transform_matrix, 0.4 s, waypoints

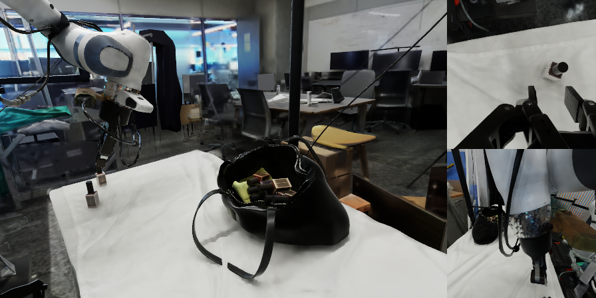R 401 290 151, -40 9 -91, 13 99 4, 37. Camera 317 -473 397, 51 80 -32, 83 -55 -4
matrix: -0.905 0.133 -0.405 0.401 0.103 0.990 0.094 0.290 0.413 0.043 -0.910 0.151; gripper: 0.037

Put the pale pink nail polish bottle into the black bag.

matrix: -0.862 0.167 -0.478 0.371 0.145 0.986 0.084 0.323 0.486 0.003 -0.874 0.135
